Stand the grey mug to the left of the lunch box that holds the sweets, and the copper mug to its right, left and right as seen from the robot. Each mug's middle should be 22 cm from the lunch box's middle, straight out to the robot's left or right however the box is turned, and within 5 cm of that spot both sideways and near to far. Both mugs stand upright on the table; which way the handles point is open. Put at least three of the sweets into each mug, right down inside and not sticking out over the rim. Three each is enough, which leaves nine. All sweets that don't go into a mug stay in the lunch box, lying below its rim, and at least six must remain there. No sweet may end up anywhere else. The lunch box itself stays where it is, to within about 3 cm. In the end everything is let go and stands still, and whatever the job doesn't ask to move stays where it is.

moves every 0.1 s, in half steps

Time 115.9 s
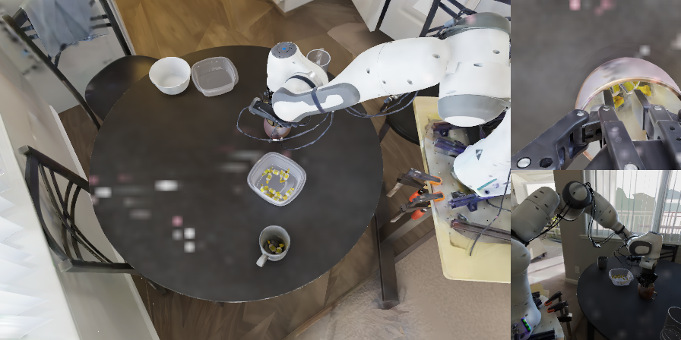C562 R518747423500600500412500547024e608624370

hold
hold
hold
hold
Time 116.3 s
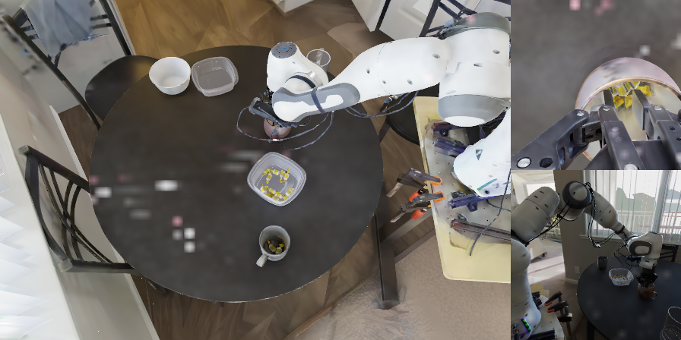C562 R518747423500600500412500547024e608624370

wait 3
R504482500
R506464501
R507426500
R511394497
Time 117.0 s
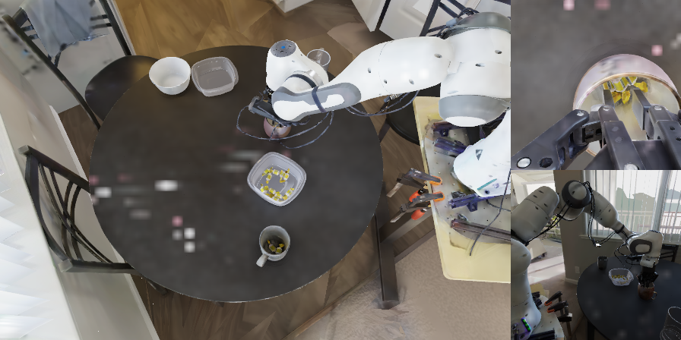C562 R518744424500600502411500546024e609623370

R507398465497498501500
R503418432496492502500
R507448411496488502500
R509476400499486502500
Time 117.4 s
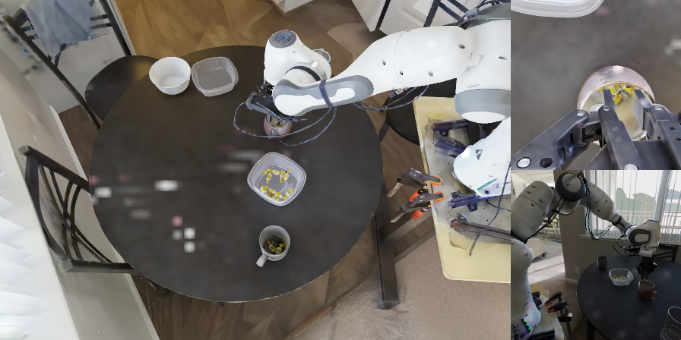C562 R515733418499600501409498542024e613617367

R510492398501484503500
R505500403501482503500
R501500405501482505500
R498500406500480507500
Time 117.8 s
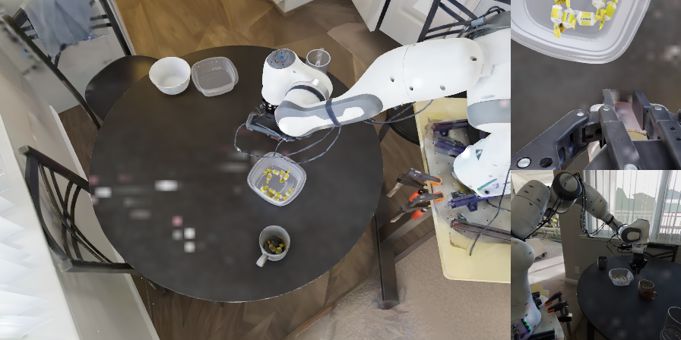C562 R514734400498600502405498531024e615616360

R497498407499480509500
R497502407498478508500
R496508409498476508500
R496512414499476506500
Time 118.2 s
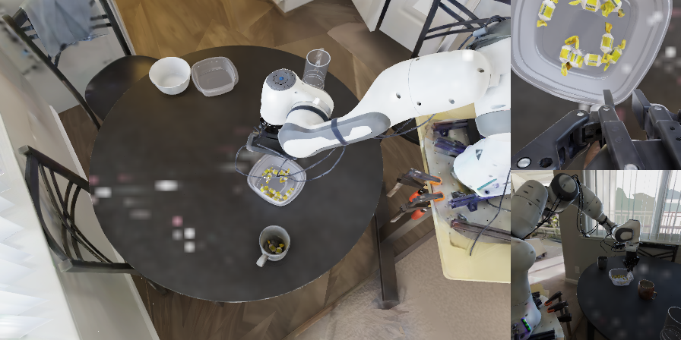C562 R511736386496600502402496521024e616616356

R497532428499482506500
R496552441500488504500
R495556462500492504500
R494566483
